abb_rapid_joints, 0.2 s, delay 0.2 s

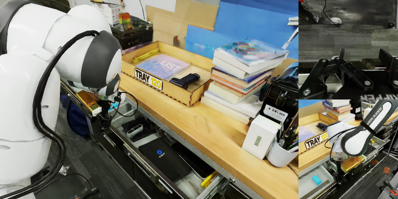R joints -1 26 40 -125 -3 134 39, 361 359 -103, -33 8 -94, 0 100 8, 70. Camera 85 -325 573, 53 60 -60, 75 -66 0
MoveAbsJ [-0.7,26.1,39.7,-124.9,-3.2,133.6,38.8], vmax, fine, tool0;
g_MoveTo 70.0;

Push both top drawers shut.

MoveAbsJ [5.6,27.7,32.5,-121.3,-15.4,143.1,46.8], vmax, fine, tool0;
g_MoveTo 70.4;
